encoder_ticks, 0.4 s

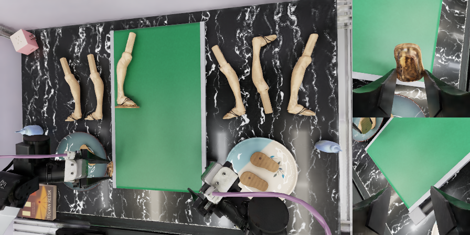R joints 7 73 52 -22 -46 -9, 295 -148 189, 41 78 -47, 71 -60 -37, 62. L joints -9 99 69 -51 55 56, 293 137 121, -4 -82 -56, -93 -17 31, 43. Camera 453 -198 705, -1 20 -98, -1 -98 -20
2125,2881,2637,1799,1520,1944,62,1942,3172,2830,1471,2678,2689,43

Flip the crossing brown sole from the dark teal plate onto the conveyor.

2163,2980,2585,2117,1312,1972,62,1867,3149,2638,2056,2897,2243,0
